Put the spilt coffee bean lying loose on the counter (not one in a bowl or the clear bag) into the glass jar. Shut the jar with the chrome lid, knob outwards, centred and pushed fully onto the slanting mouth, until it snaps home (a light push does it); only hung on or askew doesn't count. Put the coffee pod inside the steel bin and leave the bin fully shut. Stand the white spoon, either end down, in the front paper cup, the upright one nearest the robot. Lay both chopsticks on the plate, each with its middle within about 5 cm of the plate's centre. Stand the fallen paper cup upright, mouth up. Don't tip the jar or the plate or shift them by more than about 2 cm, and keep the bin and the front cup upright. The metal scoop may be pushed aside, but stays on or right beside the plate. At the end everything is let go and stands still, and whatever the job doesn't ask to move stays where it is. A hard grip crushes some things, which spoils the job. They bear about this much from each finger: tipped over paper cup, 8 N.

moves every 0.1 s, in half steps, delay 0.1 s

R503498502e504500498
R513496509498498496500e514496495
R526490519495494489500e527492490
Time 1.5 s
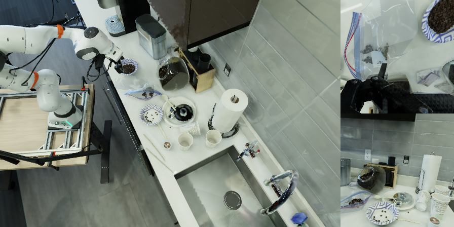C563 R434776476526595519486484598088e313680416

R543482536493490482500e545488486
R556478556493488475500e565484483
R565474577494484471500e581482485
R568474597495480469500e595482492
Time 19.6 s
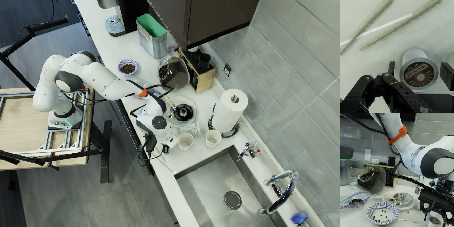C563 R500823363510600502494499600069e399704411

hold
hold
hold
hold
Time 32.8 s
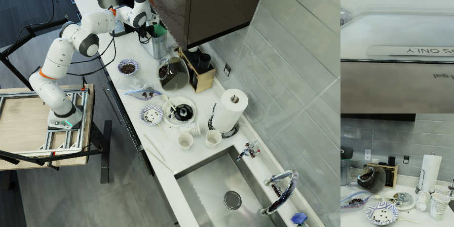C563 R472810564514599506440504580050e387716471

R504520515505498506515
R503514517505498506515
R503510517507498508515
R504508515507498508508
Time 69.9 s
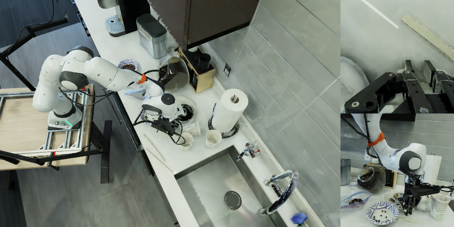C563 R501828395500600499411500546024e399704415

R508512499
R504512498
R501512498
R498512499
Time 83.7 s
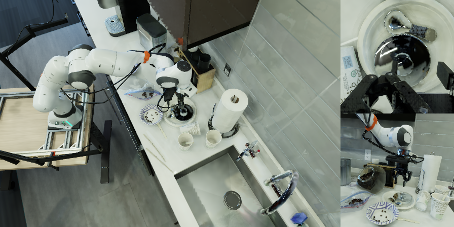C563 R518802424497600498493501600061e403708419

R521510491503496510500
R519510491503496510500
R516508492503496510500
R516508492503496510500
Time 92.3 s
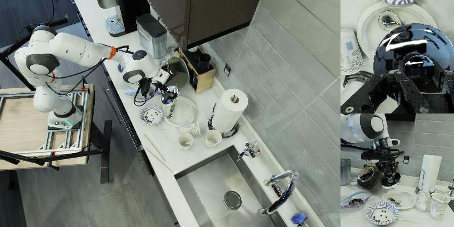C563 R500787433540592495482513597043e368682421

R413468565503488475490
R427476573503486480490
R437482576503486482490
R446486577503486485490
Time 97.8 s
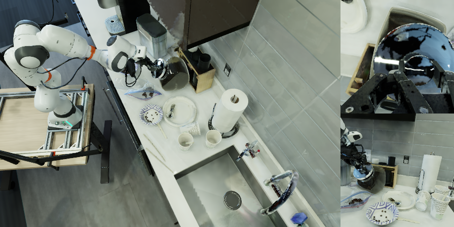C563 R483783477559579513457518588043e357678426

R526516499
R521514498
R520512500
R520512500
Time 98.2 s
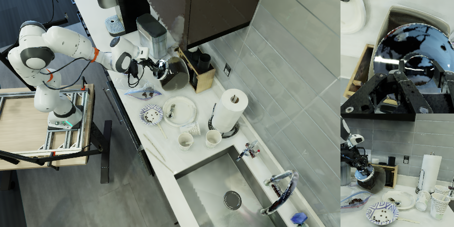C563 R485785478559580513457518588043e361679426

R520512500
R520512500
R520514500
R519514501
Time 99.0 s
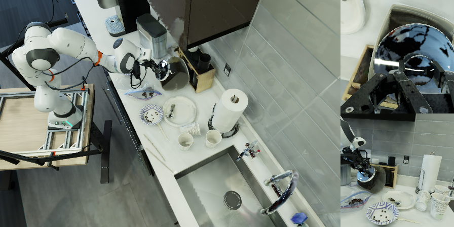C563 R488788478559580512457518588043e366681426

R509504501
R509504501
R509504501
R509504501
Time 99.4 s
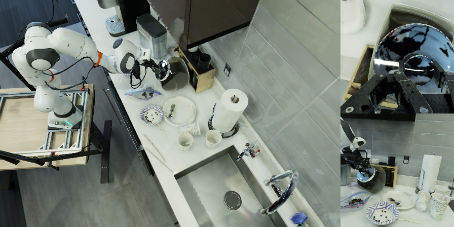C563 R488788478560579512457518589043e366681426

R509504501
R509504501
R509504501
R509504501
R509504501
R504502501
R498500499
R498500499500498500524
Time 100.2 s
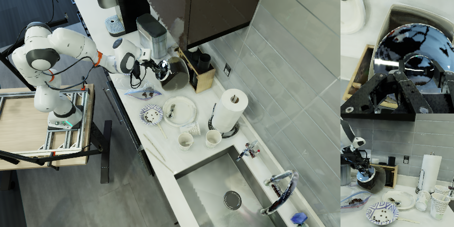C563 R488788478560579512458518589043e366681426

R498500499500498500524
R498500499500498500524
R497500498500498500517
R495500496500498500508
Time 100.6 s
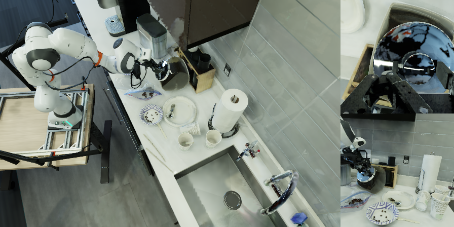C563 R489788478560579513458518589063e366681426

R495500496
R494500495
R492502497
R491502499
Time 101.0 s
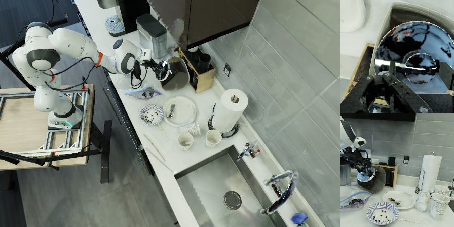C563 R489788478560579513457518588067e366681425

R493502500
R493500500
R496498499
R476478492499502504500
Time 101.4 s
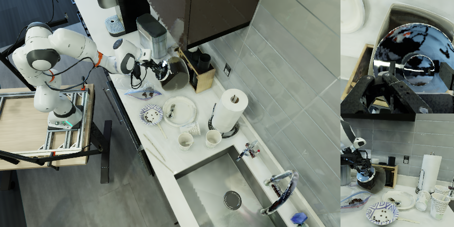C563 R489789478560579513456518588067e366681425

R458458487499502509500
R434432472496502512500
R415414458491502516500
R423426453489500512464
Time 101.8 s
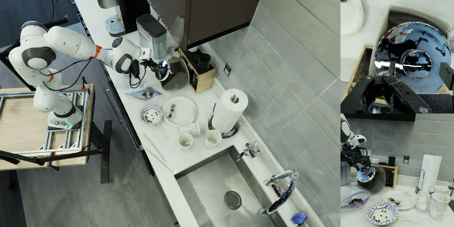C563 R486784477556581514456514589067e360679426

R438446460492500507464
R458470467495500504466
R474490471496500505476
R485496477499500504486
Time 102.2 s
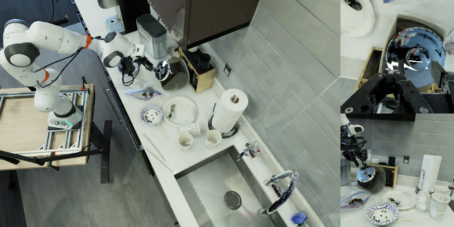C563 R478775471554583512456517588040e346676426

R489494482499500504495
R489492485
R490490490
R488492496
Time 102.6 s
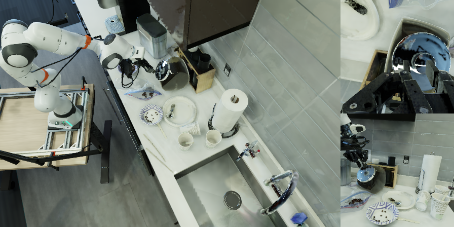C563 R478775467554583511456517588030e345676425

R490492500
R490494503
R490494503
R490494503
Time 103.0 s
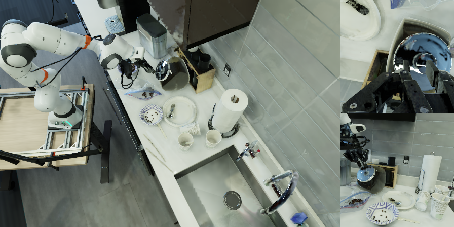C563 R478775467554583511456517588030e344676425

R492494504
R495494504
hold
hold
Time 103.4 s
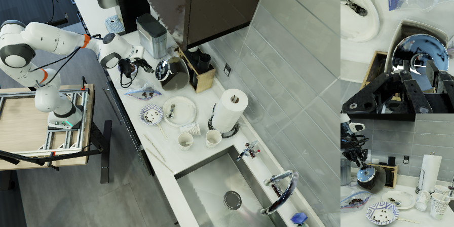C563 R476774467553584511456516588030e343676424

hold
R503502500
R503502500
R504502501
R504502501
R503502502
R503502502
R503502502
R507506490503504502500e510500500
R517518463506516509500e522502497
R532538419511532518500e541504491
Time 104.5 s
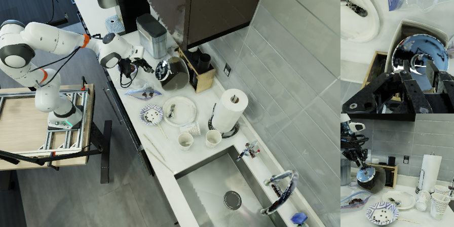C563 R476775466552584511457515589030e343676424

R544560371517552527500e565506486
R553582328523570536500e587512482
R550602296525584543500e606518481
R537614272526594546500e617524482
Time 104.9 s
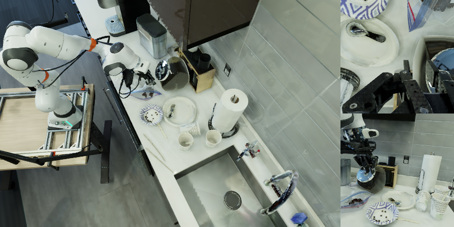C563 R480783446542591506479503598030e350677422

R522618259525602548500e622532485
R504614253520604547500e621538490
R489600257515604543500e615542495
R479580271510598537500e606544501
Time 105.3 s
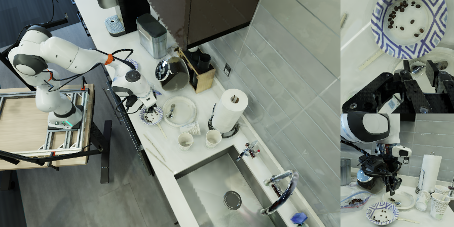C563 R480800408520598503530491595030e364680418

R474558295505590531500e592542506
R473538327501578526500e580538509
R477522365497562520500e565534510
R489512410497544515500e546526511
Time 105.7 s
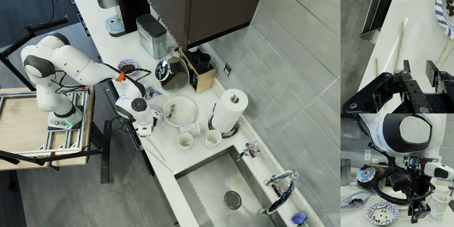C563 R474808376505600502568495573030e375685417

R500506453496526509500e532518511
R506504482496514505500
R506504495496510502500
R505502496497508500500
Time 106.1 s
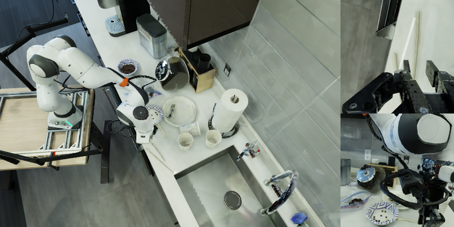C563 R473809368501600501577499564030e380687418

R504502495497506500500
R501500491497506500500
R501502491
R502502494
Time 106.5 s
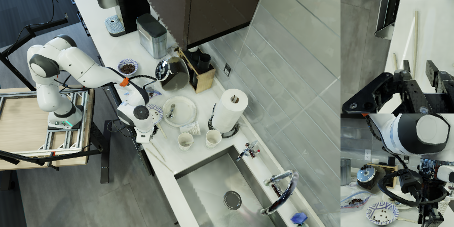C563 R473809368501600501578499562030e380687418

hold
hold
hold
hold
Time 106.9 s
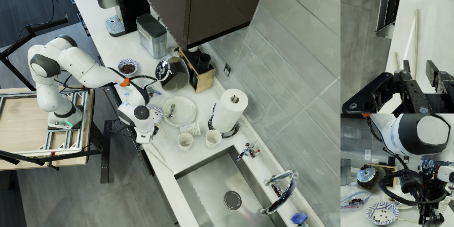C563 R473810367500600500579500561030e381688419

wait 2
R514514491500496500500
R529528484500494500500
R541544478500492500500
R548558471500490500500
R540564475502492501500
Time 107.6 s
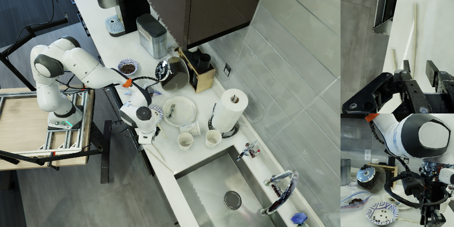C563 R476812366500600499578500562030e384690419

R530562480503492500500
R521560488501494498500
R515552493502496497500
R511538495
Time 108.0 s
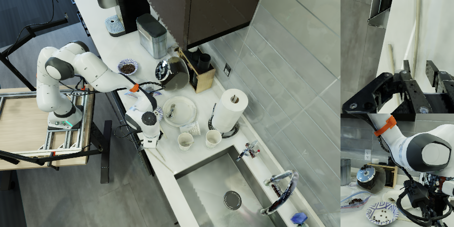C563 R479821364499600499577502564030e392696420

R508530499504496498500
R508524499505496496500
R508524499504496495500
R507518498504496495500
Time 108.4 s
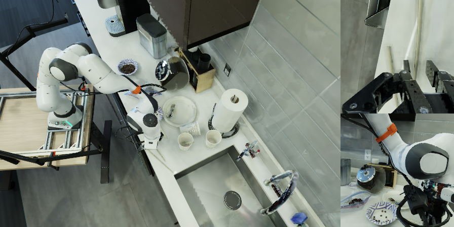C563 R480825364498600499577502564030e394698420

R507520498504496495500
R506520499505496496500
R506520499505496496500
R506522499
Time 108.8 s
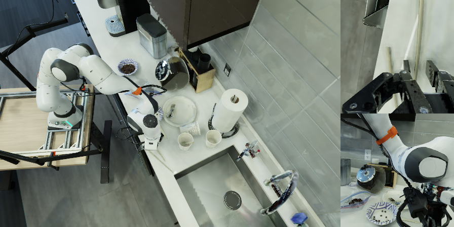C563 R480827364499600499577502564030e395699420

R506518499
R506514499
R500500500500500500500
hold
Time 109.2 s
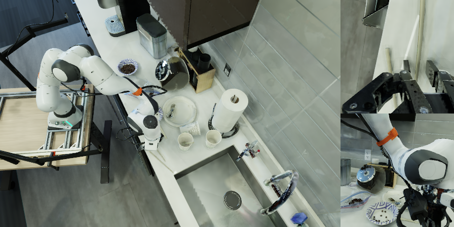C563 R480828363499600499577502564030e396700420

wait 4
R498502499500500500470
R498504499500500500470
R498504499500500500474
R498504499500500500483
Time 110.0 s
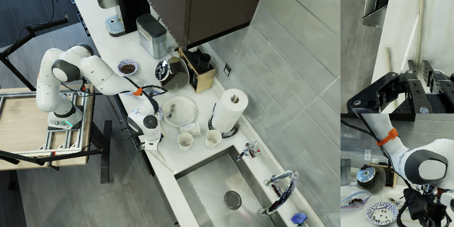C563 R480828364499600499577502564013e396700420

R497474500500500500493
R497446500500500500493
R499418519500498500493
R496398539
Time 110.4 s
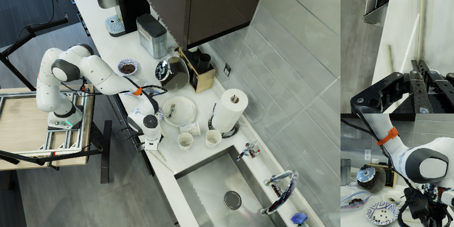C563 R480827363499600498577502564008e396700420

R494404570504494501493
R491420587504490501493
R485440598504488501493
R479454601503488502493
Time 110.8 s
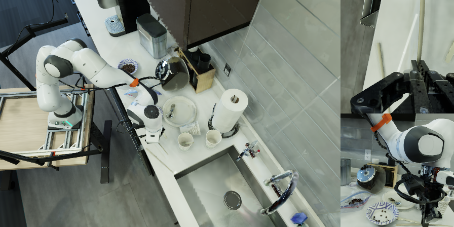C563 R483814370500600497575502566008e389694422

R479462601503490502493
R483462599503490502493
R491464597504490501493
R498466595504488501493
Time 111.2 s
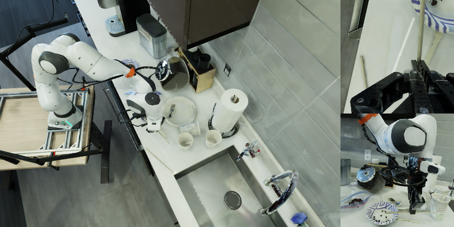C563 R484809385500600498571502570008e384690425

R510474591504488501493
R521480590503488502493
R535490585502490501493
R548494577502490501493
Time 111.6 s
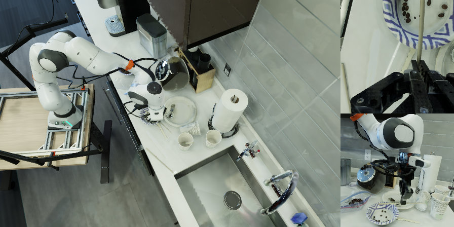C563 R487806398500600499567500574008e383689428

R562506568500490503493
R570516561500492503493
R579522558500492503493
R584528558503494502493
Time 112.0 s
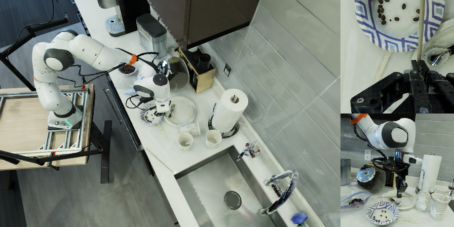C563 R495806409501600499563501577008e386692431

R585528557503494502493
R589528555503494502493
R588528552503494502493
R587526554505494504493
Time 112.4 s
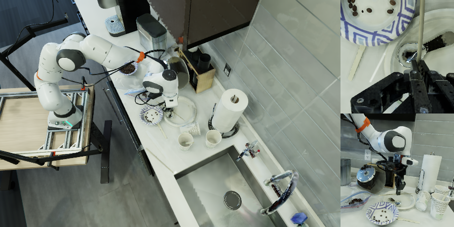C563 R505810417501600498560501580008e394700435

R566520538506496502493
R561520535506496502493
R555520530506496502493
R551516532506496502493
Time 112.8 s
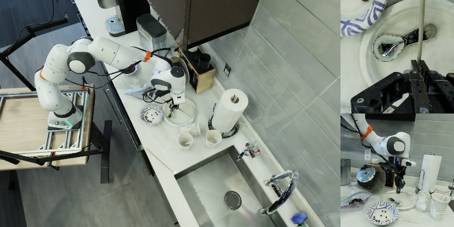C563 R515813423501600497558502582008e401708437

R541522525506498502493
R529528518506500502493
R519530511506500502493
R511522508508500503493
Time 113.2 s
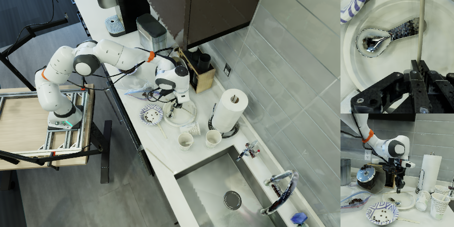C563 R520816426501600497556502583008e404713438

R510516507508500503493
R508514506507502500493
R505516506507502500493
R504518508507500500493
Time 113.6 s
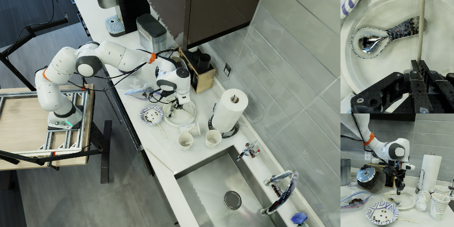C563 R520819426500600497556502583008e406716438

R504518508507500500493
R507514508507500500493
R508508506508500499493
R511504505508500499493
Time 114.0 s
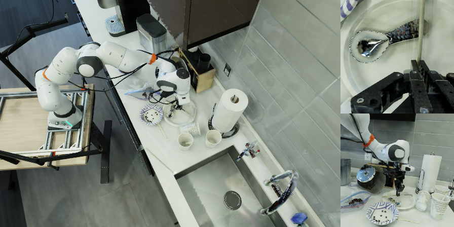C563 R520821426499600497556503583008e406716438

R509502504507500498493
R508500506507500498493
R508502506507500498493
R508500506507500498493
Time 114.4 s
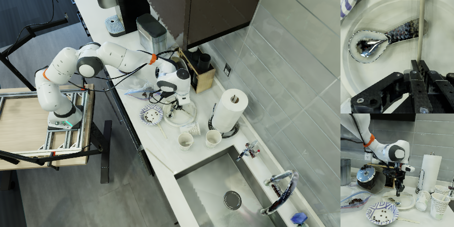C563 R520822427499600498557502582008e407717438

R506500502
hold
hold
hold
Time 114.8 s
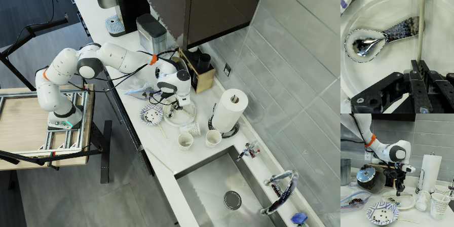C563 R521822427500600500557500582008e407717437

hold
hold
hold
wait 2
R498500499499500502514
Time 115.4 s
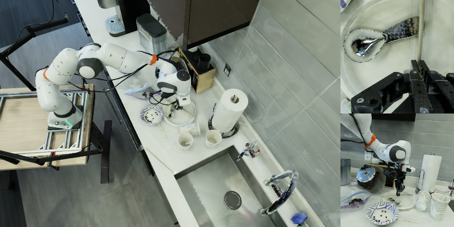C563 R521822427500600501557499582008e407717437

R498500499499500502514
R498500499499500502513
hold
hold
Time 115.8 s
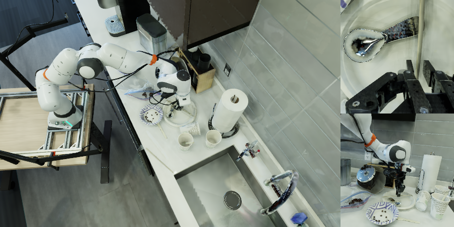C563 R521822427500600501557499582022e407717437

hold
hold
hold
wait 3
R498472499
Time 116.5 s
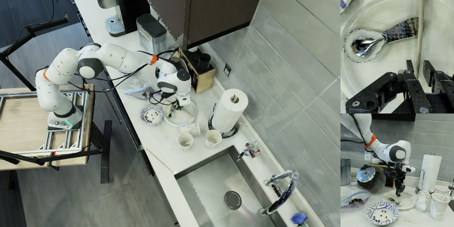C563 R521822427500600501557500582022e407717437

R500444500
R488428479
R475420460498504499500
R459440438
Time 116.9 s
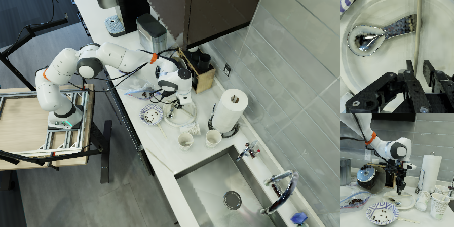C563 R522818427500600500556500583022e407717437

R445462423500504500500
R432482416500504503500
R431494415
R432496416503504500500
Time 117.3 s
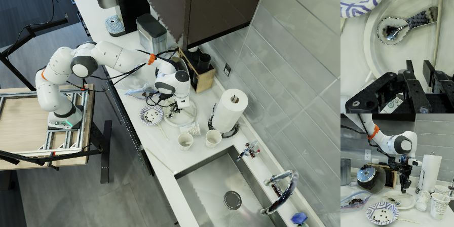C563 R519811417500600499559500581022e404711434

R437494417
R436492418502502497509
R437492420501502496509
R438492422501502496507
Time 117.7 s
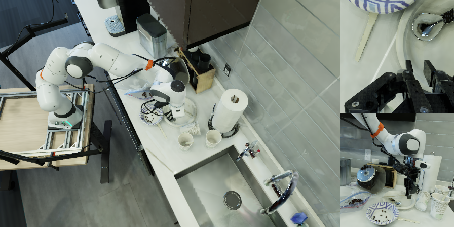C563 R512811403498600500561501579024e402707430

R438492422501502496500
R438492422501502496500
R439492421501502496500
R439492421501502496500
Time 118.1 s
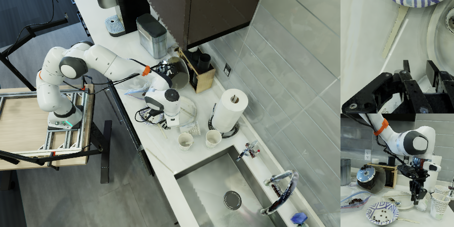C563 R505811390498600500563501578031e399703427

R441492422501502496500
R441492422500502497500
R442492423500502497500
R443492422501502496500
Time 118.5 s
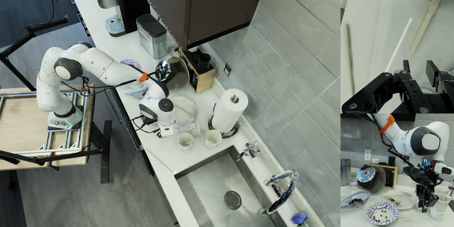C563 R498810377498600500565501576031e397701423

R443494422
R443494422501502496500
R445494423
R459494451
